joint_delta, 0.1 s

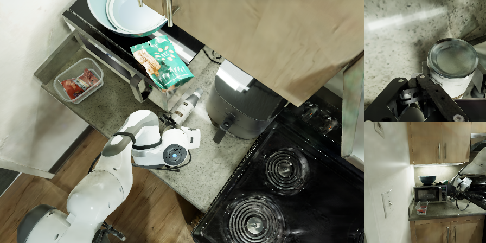R joints -24 40 -2 -102 57 160 -34, 664 -321 74, 50 6 -86, 57 73 38, 52. Camera 336 -369 1373, 25 1 -97, 7 -100 0

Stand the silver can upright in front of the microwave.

R500498499497499498501459
